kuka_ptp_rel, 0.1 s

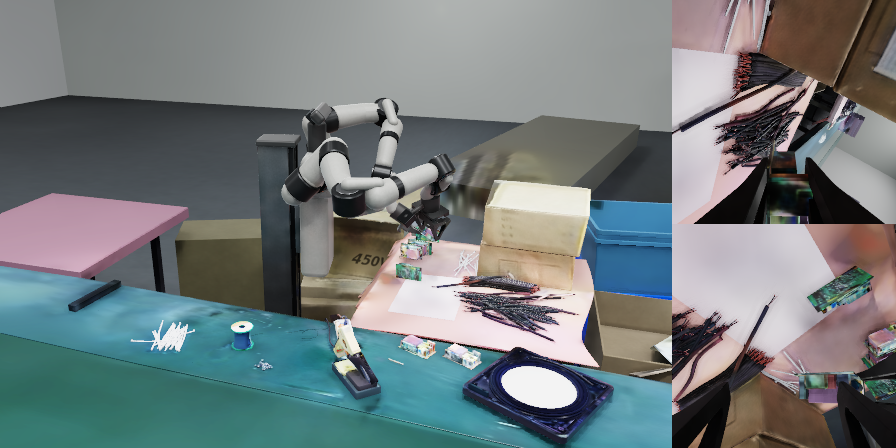R joints -47 64 -27 -123 -50 -89 -39, 396 -149 214, 5 28 -96, -64 75 19, 66. L joints -97 27 -103 -130 -96 -43 -67, 398 -23 166, 85 -11 -52, 53 20 83, 22. Torso joints 560. Base. Camera 320 -1876 863, -11 93 -34, 99 12 0

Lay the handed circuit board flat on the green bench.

R: PTP_REL {A1 -3.23, A2 -2.14, A3 -2.31, A4 0.44, A5 -7.16, A6 -0.02, A7 7.96}
R: GRIP(68.0)
L: PTP_REL {A1 0.07, A2 0.00, A3 -2.12, A4 -0.06, A5 -5.01, A6 0.58, A7 0.02}
L: GRIP(7.4)
